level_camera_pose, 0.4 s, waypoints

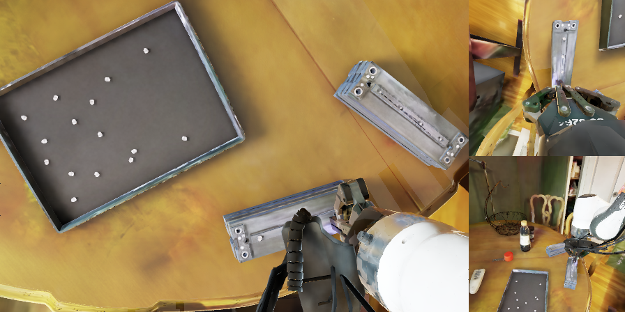R 224 614 -143, 1 100 -3, -25 3 97, 5. Camera 681, 15 98 -9, 99 -15 0
R556653214501600497475503597005

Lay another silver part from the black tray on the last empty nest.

R556653217500600499473501596000
